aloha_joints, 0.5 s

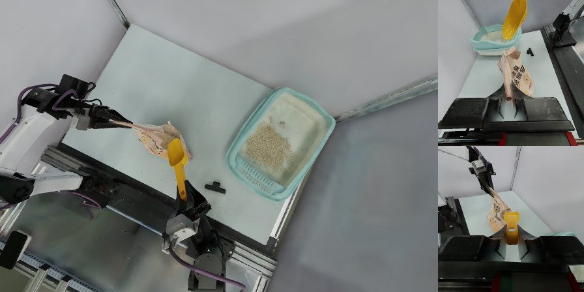R joints 25 45 57 -15 -31 -15, 222 -114 381, 56 83 -5, 81 -53 23, 21. L joints 6 90 75 -69 80 97, 307 179 261, 13 -98 -16, -97 -9 -24, 12. Camera 313 -176 907, 11 4 -99, 44 -90 1
[0.101, 1.569, 1.317, -1.196, 1.405, 1.694, 0.13, 0.428, 0.793, 0.996, -0.267, -0.546, -0.259, 0.24]

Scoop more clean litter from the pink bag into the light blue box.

[0.073, 1.415, 1.119, -0.545, 1.366, 1.063, 0.00, 0.330, 0.905, 1.033, -0.278, -0.658, -0.289, 0.00]
